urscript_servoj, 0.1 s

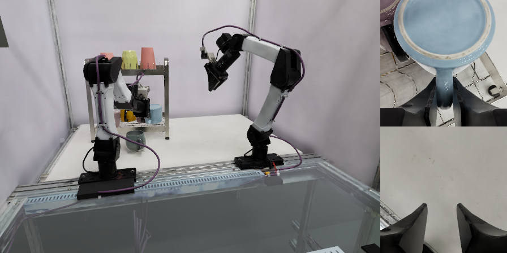R joints 23 69 85 -65 -15 -16, 244 -166 293, 49 49 -72, 71 -71 0, 39. L joints -18 93 43 30 13 3, 418 132 126, 80 -50 -33, -53 -85 2, 16. Camera -824 188 469, 92 -22 -31, -23 -97 0
servoj([0.4032, 1.2070, 1.4815, -1.1338, -0.2639, -0.2872]) # right
rq_move(147) # right
servoj([-0.3169, 1.6260, 0.7495, 0.5205, 0.2333, 0.0538]) # left
rq_move(211) # left

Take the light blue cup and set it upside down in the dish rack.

rq_move(144) # right
servoj([-0.3379, 1.6260, 0.8275, 0.3314, 0.2012, 0.0808]) # left
rq_move(255) # left
